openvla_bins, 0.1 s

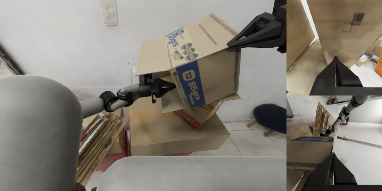R 208 -119 268, -87 30 39, -49 -62 -62, 2. L 117 -36 452, 99 -12 -4, 5 68 -73, 0. Base. Camera 647, 1 -71 -70

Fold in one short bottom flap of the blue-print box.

128 128 128 128 128 128 0 137 126 127 127 126 128 0 128 128 128
